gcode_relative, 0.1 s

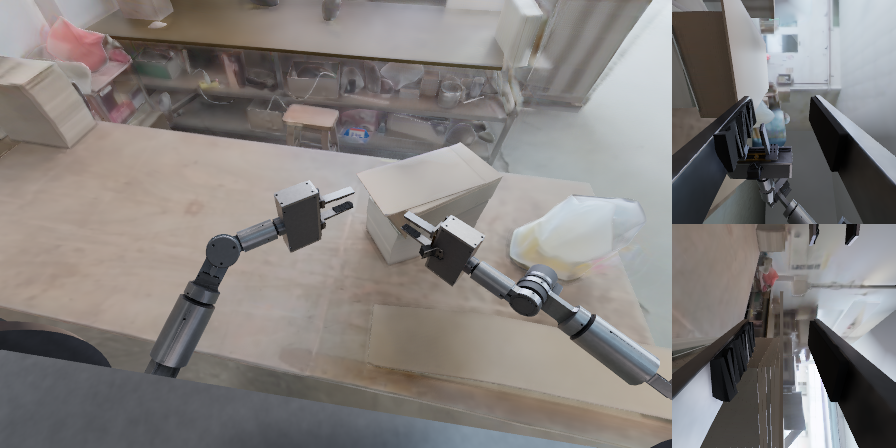R 580 -97 283, 61 80 -1, 0 1 100, 39. L 580 58 346, 60 -80 0, 0 0 100, 41. Base. Head 8 52. Camera 61 9 900, 62 9 -78, 14 -99 0

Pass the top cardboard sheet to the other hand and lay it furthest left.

T1 G91 G1 X3.4 Y3.9 Z0.9 A0.0 B0.0 C0.0 S37.2
